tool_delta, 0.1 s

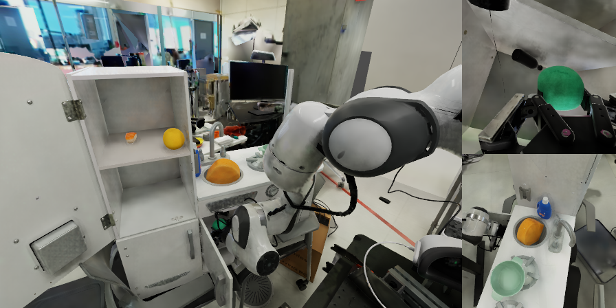R -47 620 643, -41 42 81, -78 30 -54, 53. Camera 426, 0 43 90, 100 0 0

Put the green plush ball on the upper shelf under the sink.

R501501539502495501461
